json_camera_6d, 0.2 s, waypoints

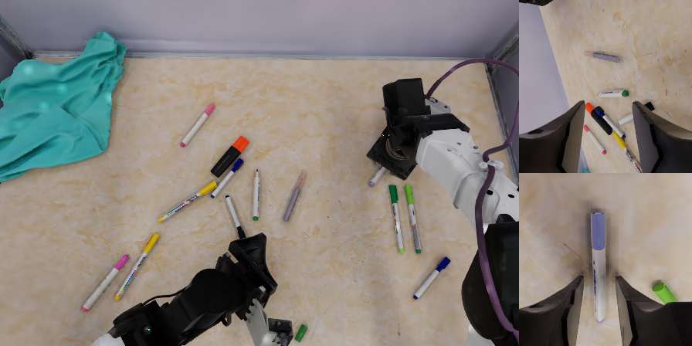R 274 -21 788, 27 2 96, 78 58 -23, 35. L -3 139 645, 70 -25 67, -26 78 57, 47. Camera 747, -1 -36 -93
{"right": {"position": [0.274, -0.021, 0.788], "rotation": [0.560, -0.817, -0.138, 0.783, 0.577, -0.233], "gripper": 0.035}, "left": {"position": [-0.003, 0.139, 0.645], "rotation": [0.663, 0.574, -0.480, -0.264, 0.779, 0.569], "gripper": 0.047}}

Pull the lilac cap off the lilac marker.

{"right": {"position": [0.273, -0.017, 0.791], "rotation": [0.560, -0.819, -0.124, 0.783, 0.572, -0.243], "gripper": 0.000}, "left": {"position": [-0.004, 0.140, 0.643], "rotation": [0.667, 0.574, -0.475, -0.265, 0.779, 0.568], "gripper": 0.048}}
